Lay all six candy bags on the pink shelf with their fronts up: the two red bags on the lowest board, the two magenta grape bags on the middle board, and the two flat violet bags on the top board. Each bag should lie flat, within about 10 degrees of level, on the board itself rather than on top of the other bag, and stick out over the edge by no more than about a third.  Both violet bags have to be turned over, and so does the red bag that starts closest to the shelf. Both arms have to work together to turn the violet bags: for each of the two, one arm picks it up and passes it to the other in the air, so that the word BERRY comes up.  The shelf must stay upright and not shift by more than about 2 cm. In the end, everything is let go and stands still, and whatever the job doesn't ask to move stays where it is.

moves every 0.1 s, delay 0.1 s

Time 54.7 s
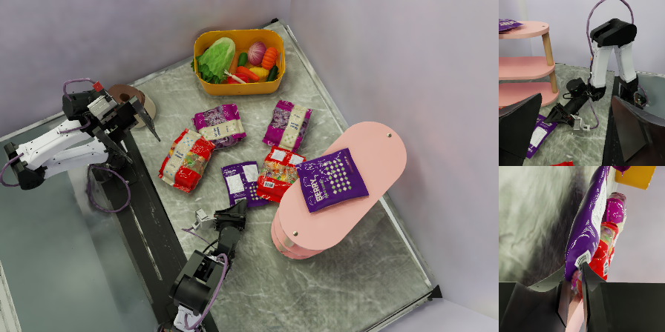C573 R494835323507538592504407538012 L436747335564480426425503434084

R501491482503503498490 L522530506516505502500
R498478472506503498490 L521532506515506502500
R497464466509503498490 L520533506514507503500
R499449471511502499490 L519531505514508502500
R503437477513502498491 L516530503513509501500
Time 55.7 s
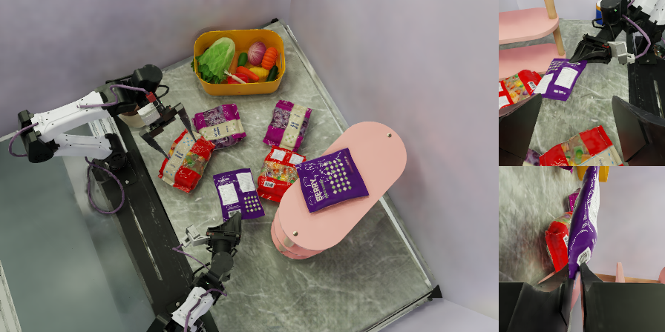C573 R488809307502523597520405523008 L454769343556509418417507444084

R474492485486491554493 L505521495505515498500
R471491483485492554493 L506519494503516497500
R470487481484492554493 L507519493501516497500
R468483479484493553493 L507519490499516498500
R467480478483494553493 L507518488497516498500
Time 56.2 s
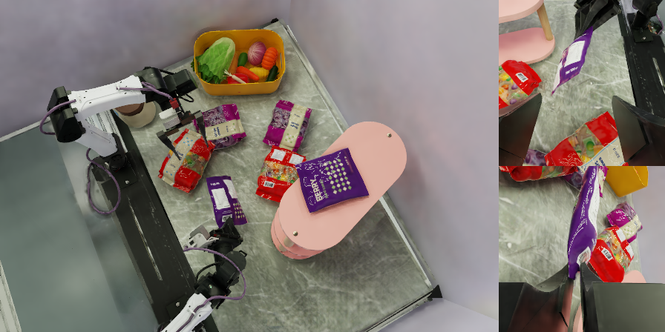C573 R480805302476531592572442538008 L460784345540517410408504460084

R467478478484494549493 L503513481496515498500
R468477479485495546493 L499510475496513499500
R473478481488495538493 L493502472496509499500
R477481484490496532493 L491495472496506499500
R484485489494497522493 L493494481496502499500
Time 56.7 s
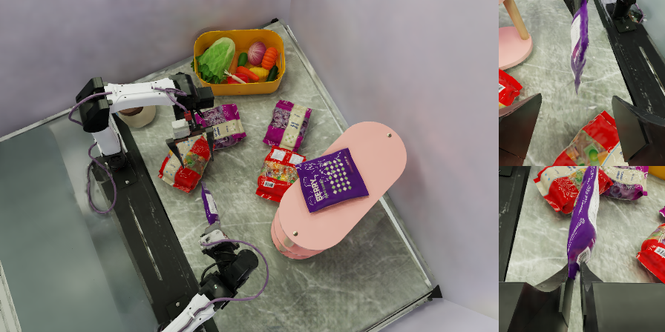C573 R472799296460530586588486546008 L461791339525517405403500475084

R489488493497497514493 L496491488496500498500
R493489496500497508493 L499489493496499498500
R496488498502498504493 L500490495496499498500
R498486499503498502493 L498491494496500499500
R499486499504498501493 L497490494496500499500
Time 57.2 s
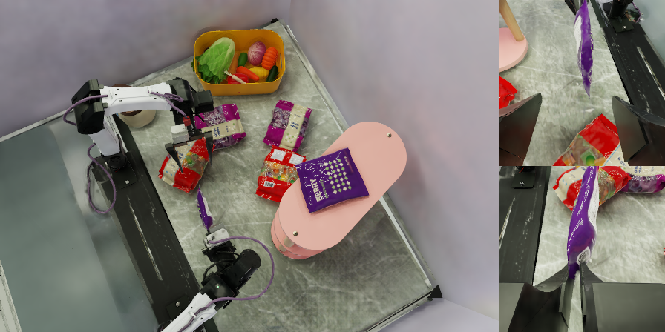C573 R468798294455529584588503547008 L460792337524518405403501476084

R499486499504498501493 L497490494496500499500
R499486499504498501493 L497490494496500499500
R500486499504498501493 L497490494496500499500
R500486499504498500493 L497490494496500499500
R500486499504498500493 L497490494496500499500
R499486499504498500493 L497491494496500498500
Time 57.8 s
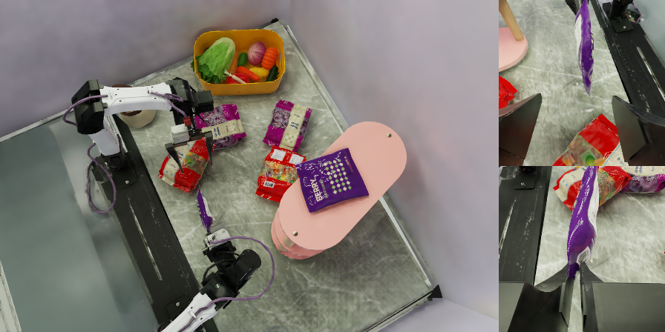C573 R468798294454529584588503547008 L460792337524518405403500475084

R499486500504498500493 L497491494496500498500
R500486500504498500493 L498492494496500499500
R500486500504498500493 L498491494496500499500
R500486500504498500493 L498491495496500499500
R500486500504498500493 L498491495496500498500
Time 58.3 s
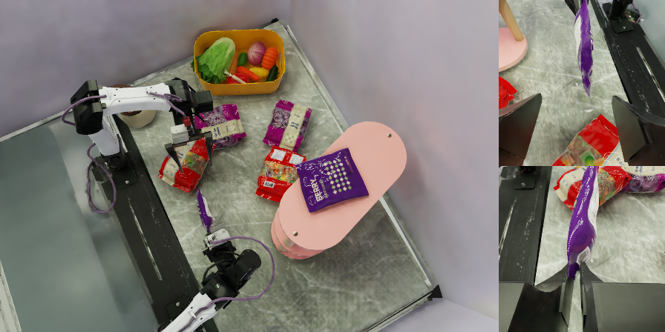C573 R468798294454529584588503547008 L460792336524518405403500475084

R500486500504498500493 L498491495496500498500
R500487500504498500493 L498491495496500498500
R499491499503498500493 L498491495496500498500
R498496499 L498491495496500498500
R498499499 L498491495496500499500
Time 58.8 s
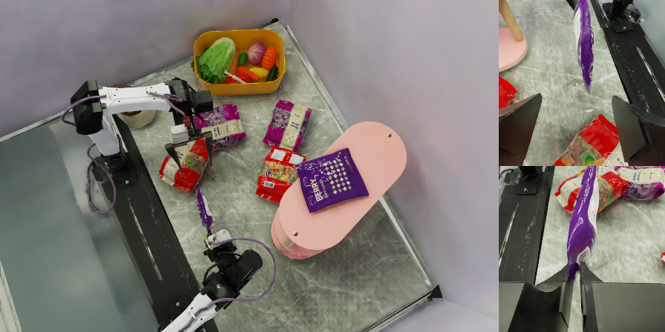C573 R468795294453526584588503548008 L460792336524518405403500475084

L498492495496500499500
L499493496496500499500
L500494497496500499500
L500495497496500499500
L500495497496500499500
L498493492496499499500
L496491486497497500500
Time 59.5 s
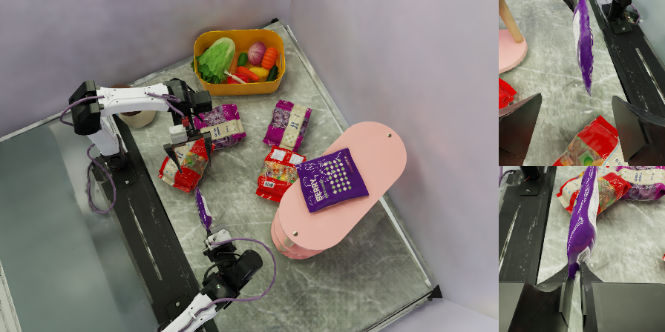C573 R468795294453526584587503548008 L459791336524517405403500475084

L497490479497496499500
L502487477498496498500
L512490476498495498500
L519495479498494500500
L521500482499494501500
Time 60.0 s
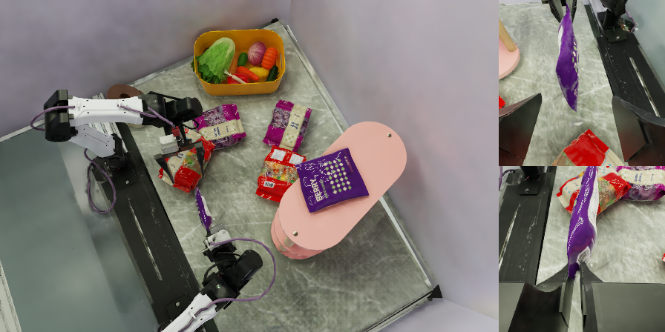C573 R468795294452526584587502549008 L454790325526515405403500474084

L522497486500493500500
L521495490501494498500
L518497492501494498500
L515498493501495497500
L513499493501495498500
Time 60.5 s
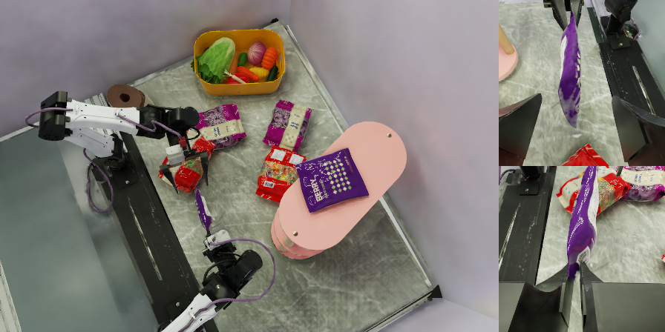C573 R468795294452526584587502549008 L458790320528516405404497471084

L512499493501496497500
L512498493501496497500
L511499496501496497500
L510499499501497497500
L509499501501497497500
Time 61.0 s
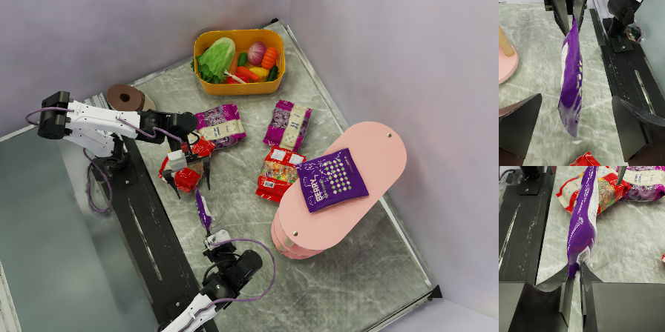C573 R468795294452526584587502549008 L459790317530516406405497469084

L508500502501497497460
L507500502501497497460
L507500502501498497460
L507499501501498497460
L507499501501498497460
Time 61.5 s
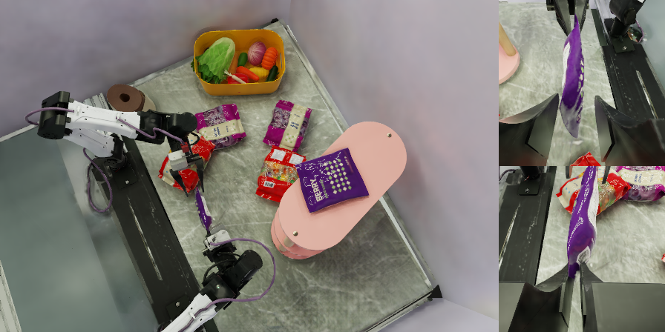C573 R468795294452526584587502549007 L460791317531516406405497468035

L507499501501498497473
R504500501 L504499501501499498489
R503500501 L504499501501499498490
R503500501 L505499501501499498490
R503501501 L505499501
R503500501 L505499501
R503501501 L505499501
R503501501 L505499501
R503501501 L504499501
R503501501 L504499501
R503500501 L504499501
R503500501 L504499501
R503500501 L504499501
R503500501 L504499501
R503500501 L504499501
R503500501 L504499501
R503500501 L504499501
R503501501 L504499500
R503501501 L504499500
R502500501 L503499500
R502500501 L503498500
R502500501 L503498500
R502500501 L502498500
L502498500
L502498500
L502498500
L502498500
L502498500
L502498500
L502498500
L501498500
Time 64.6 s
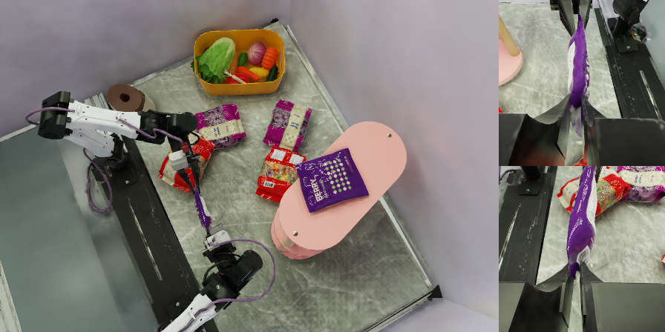C573 R468795294453526584587502549007 L461791317532517407405499467010

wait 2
R499501500500500500540
R499501500500500500540
R499501500500500500540
R497503498499500501540 L498497498
R496505497498499502538 L497496497498503499492
R495505497498499502525 L497496497498502499492
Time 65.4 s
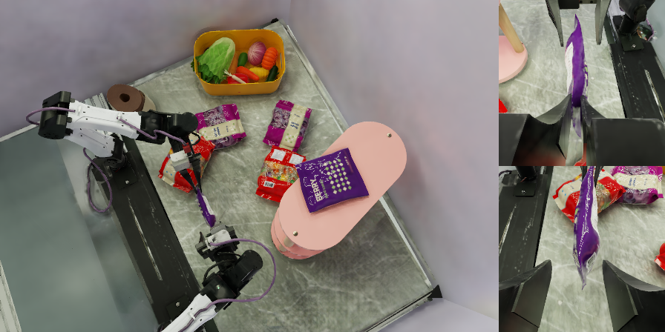C573 R469793295454525585588499548071 L462792318535518408406499465009

R495506497498499502500 L496496497498503499492
R494507496497499503500 L496496497498503500492
R494508496497499503500 L496497498
R495508496497499503500 L495497498
R497509490497502503500 L495497498
R499510483497505503500 L495497498
R503511474497510503500 L495497498
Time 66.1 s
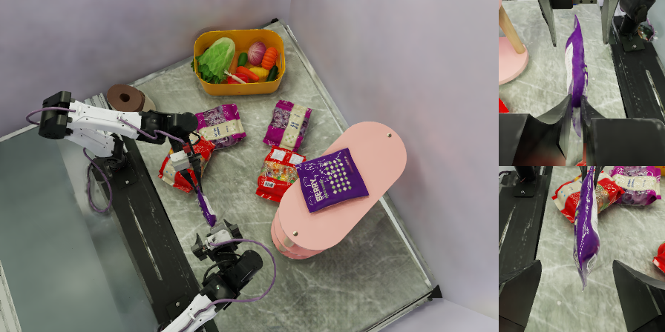C573 R470792295455525586588498547084 L462791318535518408406500465008

R502516466497513504500 L495497498
R500522461495515507500 L495493500498498504492
R498523459494517509500 L495490503497495508492
R497519463492518510500 L494486506495489513492
R496516467491519510500 L494481510494484517492
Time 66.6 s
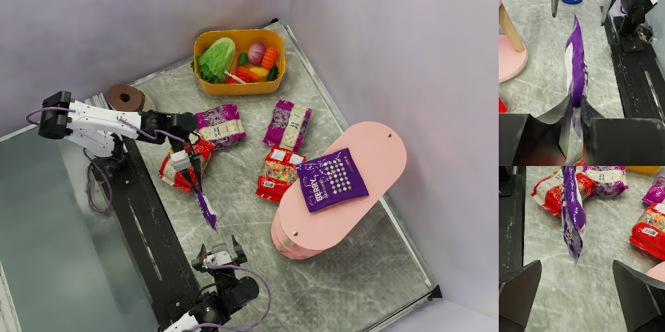C573 R476789283478523595596490525084 L462791318537519409408496462008

R499507480485521510500 L494477512493480519492
R505500491480523511500 L495478514492478520492
R513489502479526510496 L497480514490477521492
R519479508480528508500 L498482516489476522492
R525479510483533508495 L499482517488475522492
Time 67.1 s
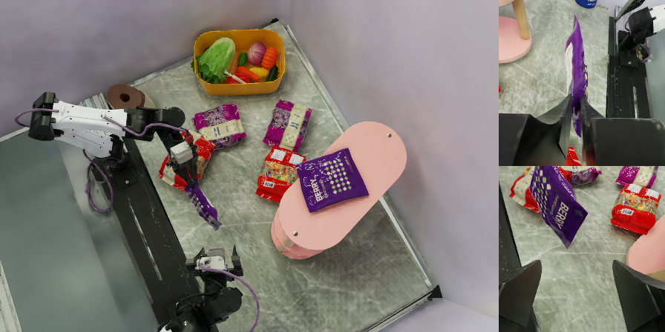C573 R478778282500533594599490503081 L460784320552521417420476444008

R530481510486537508500 L499480518487475521492
R533481509490540508500 L499478517486475519492
R534478507494541507500 L499478517485475518492
R536474507498541505500 L500478517484475517492
R536472508500541504500 L500478518484475516492
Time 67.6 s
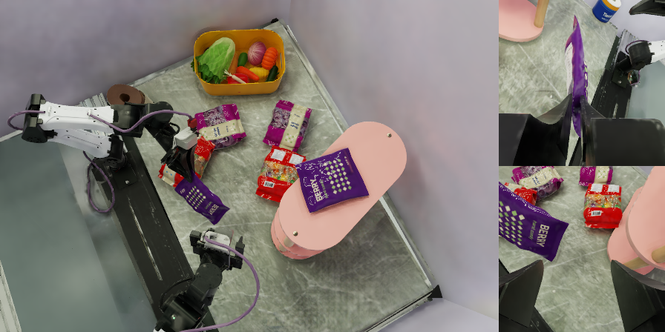C573 R485763289529538588596495471080 L460778324566524428442455432008

R536472511502539503494 L500477518483474515492
R537472512504538501494 L500477518482474514492
R540475513504537499494 L501476518481474513492
R541477514504536498500 L501475518480475512492
R545479516503536497500 L502475518479475511492
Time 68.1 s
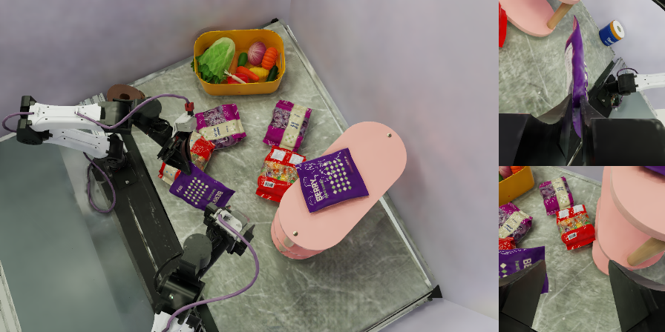C573 R497748298560533573577500436073 L459771328578526444471436429008

R548480518503536496500 L501474518478475510492
R548491517500535497500 L501473519478475509492
R546500515498532498500 L501472520477475508492
R540508510497527499500 L501471520477475506492
R536513506496522500500 L501472520476475505492
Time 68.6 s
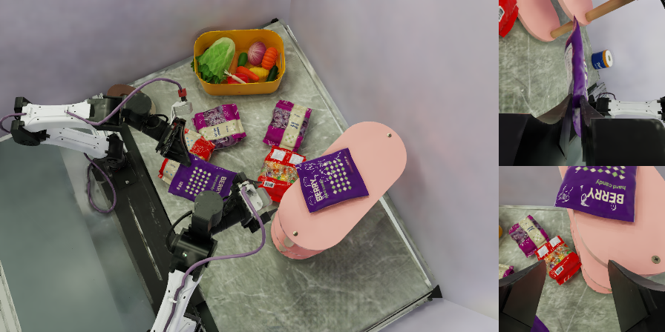C573 R515739308584527547549503413073 L460763332587527460498419441008

R530516500495516500495 L500471520476476504492
R527517498494512500495 L500470521476476503492
R518516495493508500500 L501469521475476502492
R510512496494505500500 L500469522475476501492
R505510497495504500500 L500469522474477499492
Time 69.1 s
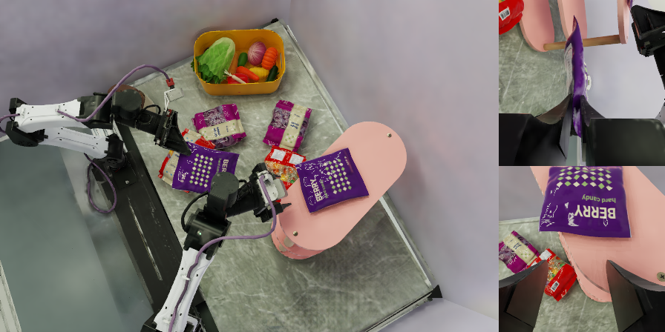C573 R524742310589528535536503407069 L461755338594527479519408467008

R504509496495503500500 L499469521474477498492
R504509496495503500500 L499470519477480497492
R504510496495503500500 L498472517479482496492
R504511496495503500500 L499477513485487496493
R504511496495503500500 L498482509490491496493
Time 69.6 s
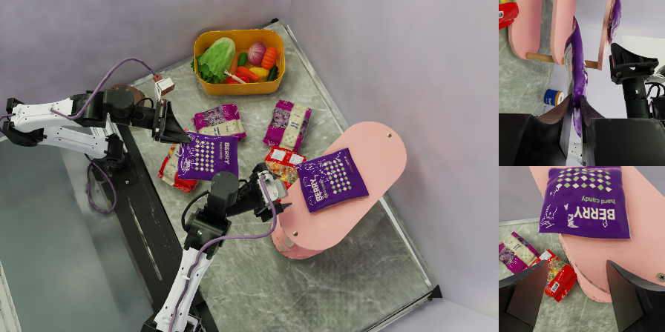C573 R524741310590527535535503406069 L462749343596526493525404493008

R504511497495503500500 L498485506494494496493
R504511496495503500500 L498486504496496495493
R504511496495503500500 L499486503497497495493
R504511496494503500500 L498486503497497495493
R504511496494503500500 L498486503497497495493
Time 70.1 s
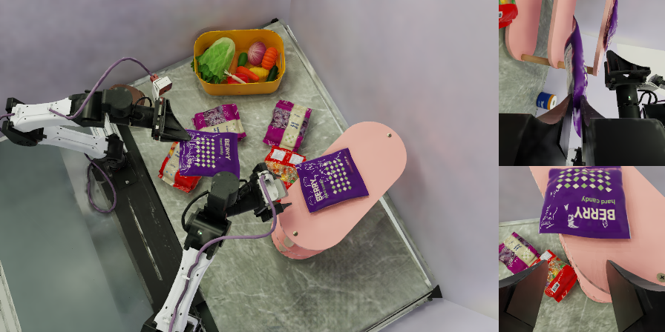C573 R524741310590527535535504406069 L462748344596527495526404496008

R504511496494503500500 L498486503497498495493
R504511496494503500500 L498486503497498494493
R504511496494503500500 L498485503498498494493
R503511497495502500500 L499485503498498494493
R502510498495501500500 L499486503498497494493
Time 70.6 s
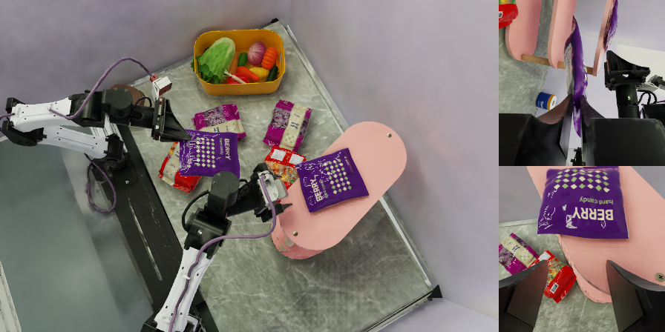C573 R525742310590527533534503406069 L462748344596527495527404497008

R501509498496501501500 L499486503498498494493
R501509498496500501500 L499486503498498494493
R501509499496500501500 L499486503497498495493
R501509499496500501500 L499486503498498494493
R500509499496500501500 L499486503498498494493
R500509499496500501500 L499486503498498494493
R500508499496500501500 L499486503498498494493
R500508499496500501500 L499486503498498494493
R500508499496500501500 L499486503498498495493
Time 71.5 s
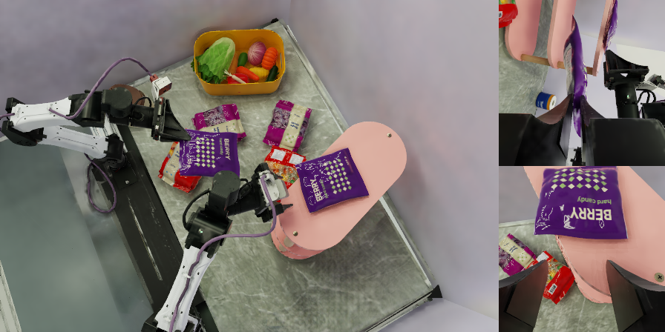C573 R525742310591527532533502406069 L462748344596526495526403497007

R500508499496500501500 L500488502498498495493
R500507498497500501500 L501492502499498497493
R500507498497500501500 L501494502499498498493
R500506498 L501495502
R500506498 L501495501
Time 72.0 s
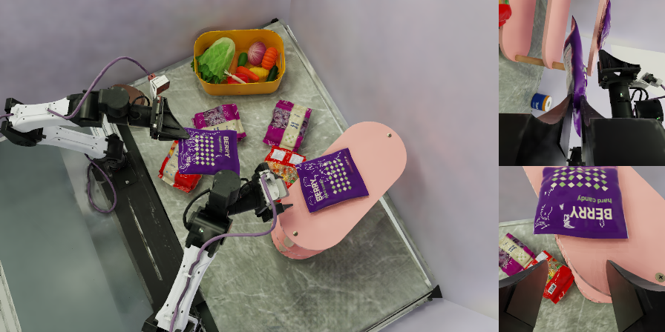C573 R525743310591528532533502405069 L461746345597524496524403499007

R500506498 L501495501
R500506498 L501495501
R508508500497500500500 L501495501
R516509503497501500500 L501495500
R523509506498502500500 L501495500
R526508511 L501495500
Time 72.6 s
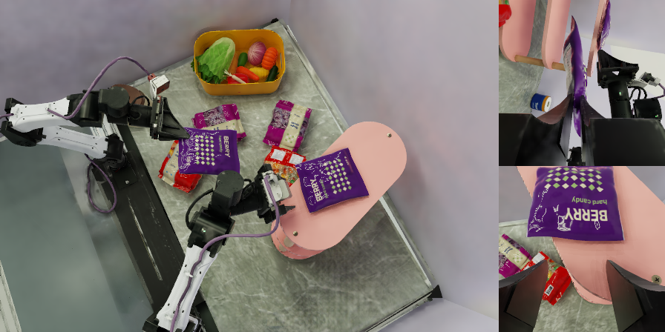C573 R529745309592529528529499404069 L462746345597524497524403499007

R524500514500498500500 L501495501
R522494514502494500500 L501495500
R521493514501491500500 L501495500
R521494513501490500500 L501496500
R521494516501489499500 L501496500
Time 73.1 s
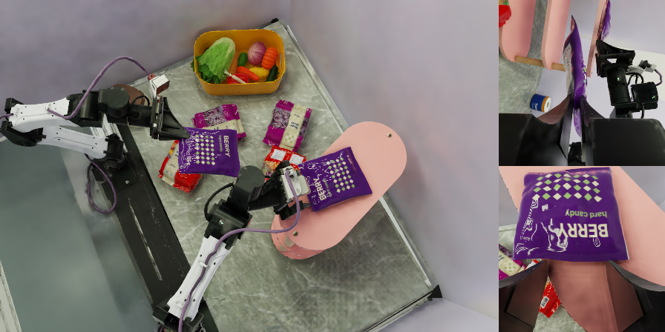C573 R539746311591530528530499404068 L462746345597524497524403499007

R520494518501488499500 L501496500
R520493520501488499500 L501496500
R520493520501488499500 L501496500
R519493521501488499500 L501496500
R518493520501488499500 L501496500
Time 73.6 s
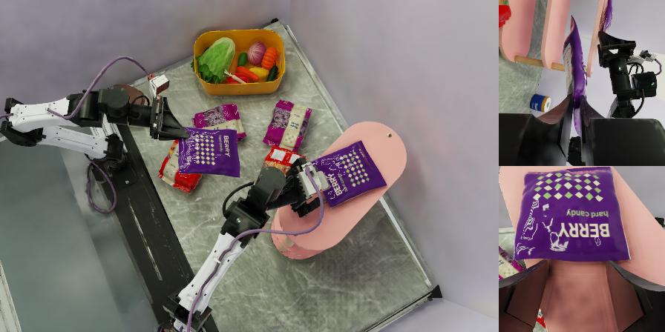C573 R548746314589531534536499407068 L462746345597524497524403499007

R517493519501488499500 L501496500
R517493518501488499500 L501496500
R516493517501488499500 L500497500
R515493517501489499500
R513494517501489499500
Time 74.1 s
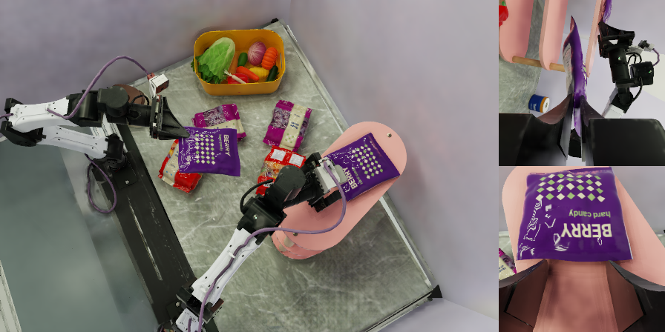C573 R557746318586530541543500410068 L462745345597522497522402500007

R511494517501490499500
R497490509500491499500
R484485502500493499500
R469479494500494499500
R459471488501494498500
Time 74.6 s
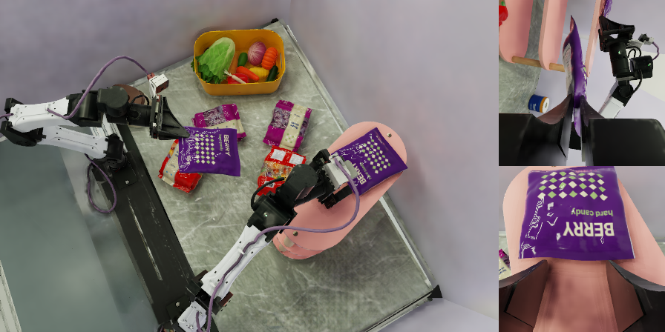C573 R560746320584532544547499412068 L462745345597522497522402500007

R448464481502495498500
R440457480503495498500
R435460474508494500500
R434470467512492504500
R435486457515492509500
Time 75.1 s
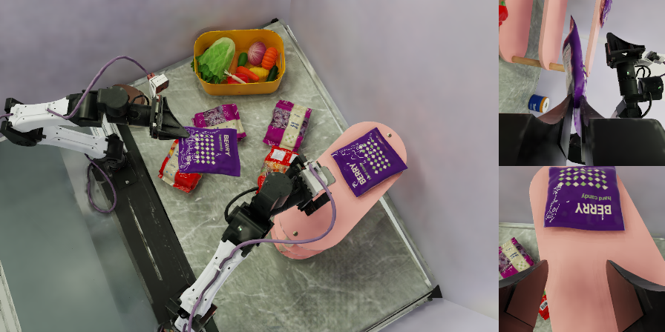C573 R544737313582531548551500414068 L462745345597522497522402500007

R436488455519490511500
R438495456519490511500
R442501456517491510500
R448515457514494512500 L503496494500502501493
R451525460512495513500 L506492488501504502493
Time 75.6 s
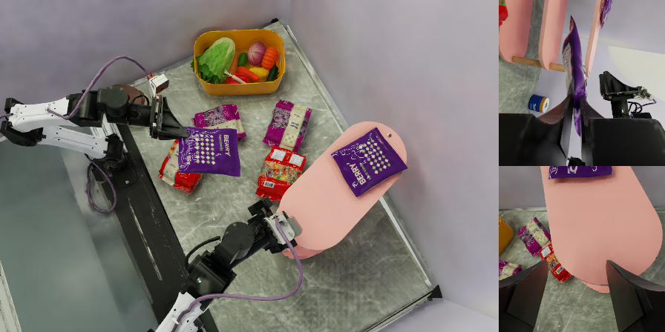C573 R519735291576531558554521418068 L462745345597522497522402499007

R456538464511496517500 L512483478501507503493
R458548467509497520500 L515479473501508504493
R460554473510498522500 L521474467500507503493
R459558477512498523500 L526472464500506502493
R462553483516498521500 L533471462497502500493
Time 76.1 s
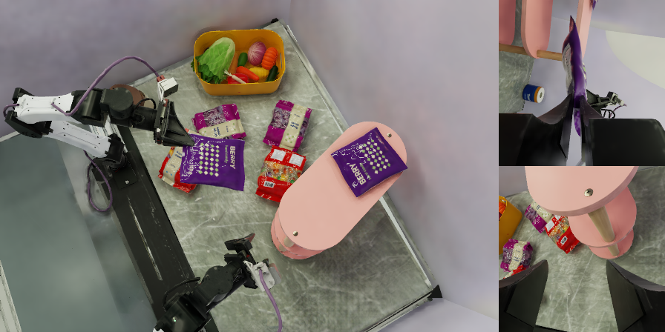C573 R506753274571540559545539420068 L468733332597521485520402497007

R465545487519499518500 L540470463495497498493
R471530496520498513500 L544481466498500500493
R477518503520497510500 L546487469502505501493
R487505509516496505500 L551493480503505501493
R493498511512496503500 L553497485503504501493
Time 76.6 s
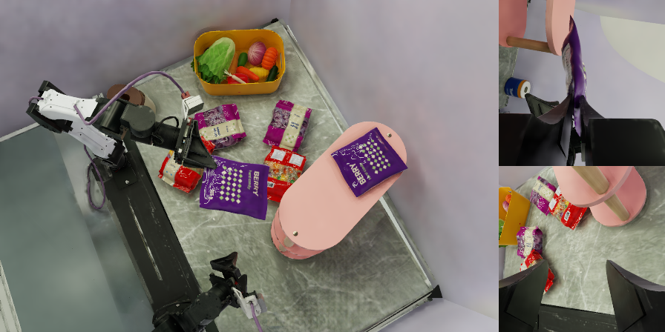C573 R496767267567541562534557425068 L483725317596521480521402498007

R496494511508496500500 L553501490503503501493
R496493510507496499500 L554501495503502500494
R497494509505496499500 L552500496
R496495508505496499500 L549499497
R496496507504496499500 L542500497
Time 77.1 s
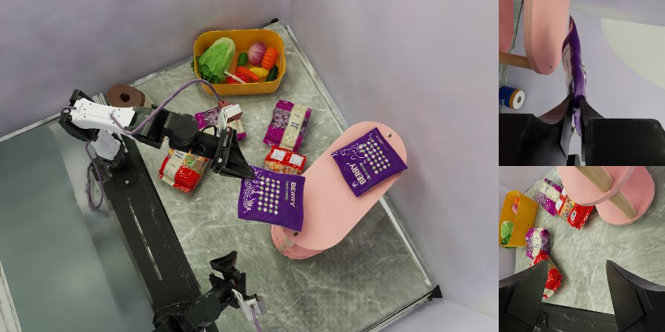C573 R496767268566539564532562428068 L507725311595522479521402497007

R496496507504496499500 L536502499
R496496508504495499500 L521505502
R496496508504495499500 L510506504503501502494
R496496508504495499500 L501507506503501503494
R497496507504496499500 L499504506503501502494
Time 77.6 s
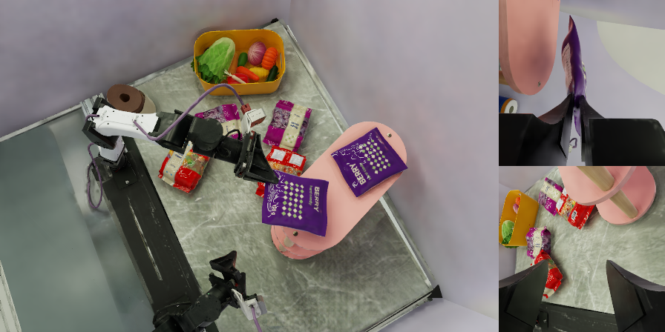C573 R496767268566539564533562429068 L516725309595520478520402497007

R497496507504496499500 L499504506503501502494
R497496506503497499500 L500505506503500502494
R498497505503497499500 L500505506503500502494
R498498504503498499500 L500505506503500502494
R498498504503498499500 L500505506503500502494
R498498504502498499500 L500505506503500502494
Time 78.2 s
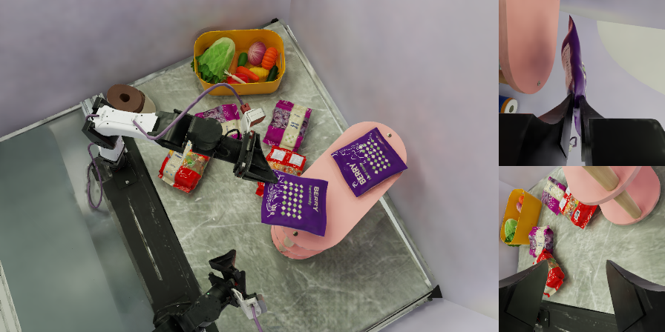C573 R496766269565538566534563430068 L516724309595520478520402497007

R498498504502498499500 L500505506503500502494
R498497504502498499500 L501506506503500502494
R498498504502498499500 L501505506
R498497504502498499500 L501505506
R499497503502498499500 L501505506
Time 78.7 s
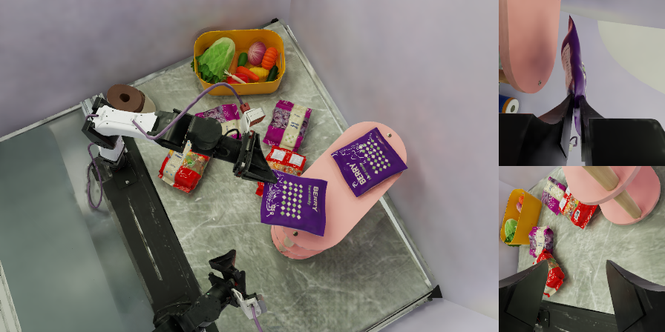C573 R496766269565538566534563430068 L515725309595521478521402496006

R499497503 L502505506
R498497504502498499500 L502505505
R498497504502498499500 L501504505
R498497504502498499500 L501505505
R498497503502498499500 L501505505
R498497503502498499500 L501504505
R498497504502498499500 L501504505
R498497504502498499500 L501505505
R498497504502498499500 L501504505
R498497503502498499500 L501504505
R498497504502498499500 L511506504
R498497504502498499500 L520507502
R498497504502498499500 L528512501
R499498503 L532520500502501502494
R499497503 L528529500502501503494
R498497504502498499500 L524529500502501503494
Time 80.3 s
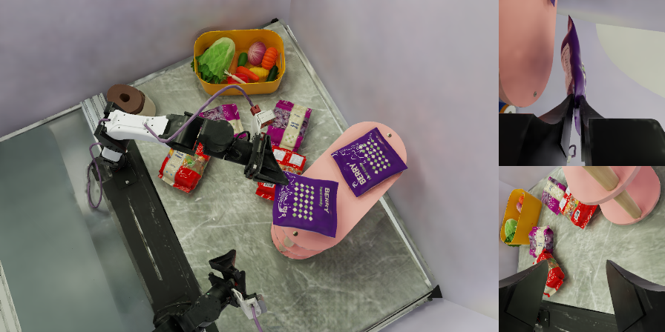C573 R496766269565538566534563430068 L524728308595521478521402496006

R498497504502498499500 L517525501
R498497504502498499500 L514522501
R498497503502498499500 L511521502
R498497503502498499500 L508520503
R498497504502498499500 L505513504
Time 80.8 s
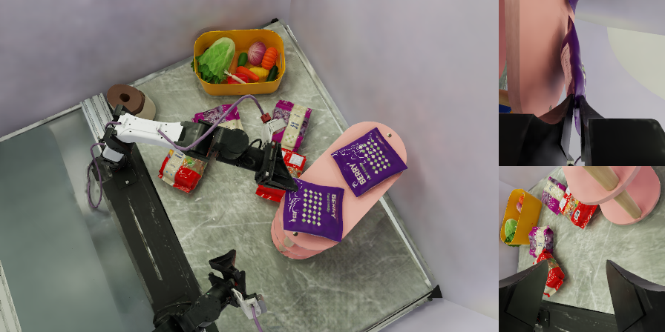C573 R496766269565538566534563430068 L529736306595524478523403496006

R498497504502498499500 L503511505
R498497504502498499500 L500510506
R498497503502498499500 L497511507
R498497503502498499500 L496513508
R498497504502498499500 L495515508502500502494
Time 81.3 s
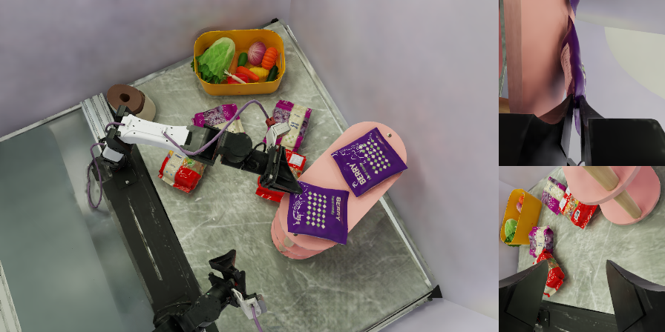C573 R496766269565538566534563430068 L531738305596519478519402497006

R498498504502498499500 L495517508503500503494
R498497504502498499500 L495517508503500504494
R498497503502498499500 L495515508503500504494
R498497503502498499500 L495515508503500505494
R498497504502498499500 L495515507503500505494
